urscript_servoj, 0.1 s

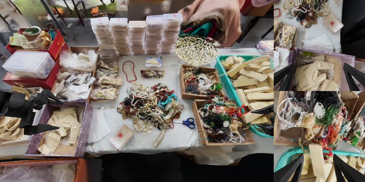R joints -37 86 88 -98 18 18 -7, 367 -466 150, 33 21 -92, 85 35 39, 56. L joints 70 -82 -109 107 37 -39 -6, 360 321 221, 9 -56 -82, -99 -15 0, 93. Torso joints 20. Base. Camera 213 25 648, 50 1 -87, 0 -100 -1
servoj([-0.6512, 1.5040, 1.5334, -1.7119, 0.3156, 0.3118, -0.1203]) # right
rq_move(113) # right
servoj([1.2266, -1.4383, -1.9080, 1.8603, 0.6487, -0.6851, -0.0960]) # left
rq_move(19) # left
set_torso([0.020])
set_base([0.000, 0.000, 0.0000])

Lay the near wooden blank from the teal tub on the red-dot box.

servoj([-0.6512, 1.5047, 1.5410, -1.6933, 0.4281, 0.2806, -0.1823]) # right
rq_move(112) # right
rq_move(15) # left
set_base([0.000, 0.000, 0.0003])
